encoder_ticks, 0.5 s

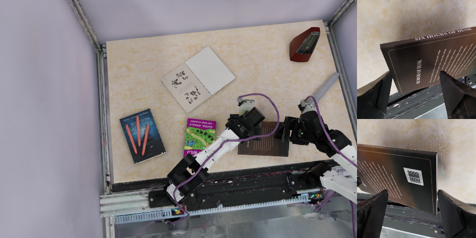R joints 26 54 44 -49 -1 40, 187 -184 135, 44 26 -86, -15 -92 -36, 72. L joints -55 99 76 -40 -1 -43, 216 -35 120, 28 -38 -88, -24 -92 32, 73. Camera -29 285 1370, 26 -3 -96, -11 -99 0
2347,2657,2553,1488,2032,2504,72,1422,3172,2917,1598,2036,1556,73

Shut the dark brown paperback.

2187,2926,2538,1760,1873,2379,72,1516,3380,3051,1695,2173,1620,72
